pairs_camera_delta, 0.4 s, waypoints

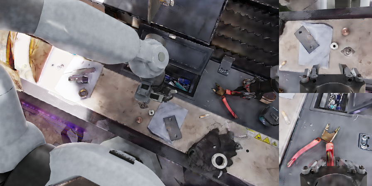R 432 1 812, -41 18 89, 21 -94 29, 19. L 76 25 713, 18 37 91, -91 -30 30, 54. Camera 773, 0 -29 -96

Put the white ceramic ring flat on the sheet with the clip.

R: position x=+0 y=+1 z=+1 rotation rx=+0.0 ry=+0.0 rz=-0.4 grip=+13 | L: position x=-11 y=+19 z=+7 rotation rx=-4.8 ry=-13.3 rz=-20.5 grip=-3
